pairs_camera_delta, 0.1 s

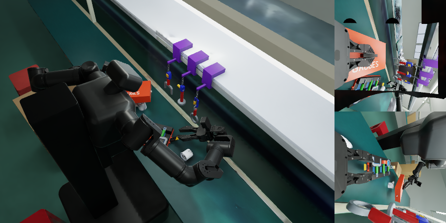R 75 128 1454, -85 6 52, 32 -72 62, 39. L -246 -162 1633, 92 28 28, 2 67 -74, 14. Camera 1292, -1 -65 -76

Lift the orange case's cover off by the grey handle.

R: position x=+0 y=+0 z=+0 rotation rx=+0.0 ry=+0.0 rz=+0.1 grip=+1 | L: position x=-24 y=-34 z=+55 rotation rx=+1.6 ry=-6.7 rz=-4.6 grip=-14
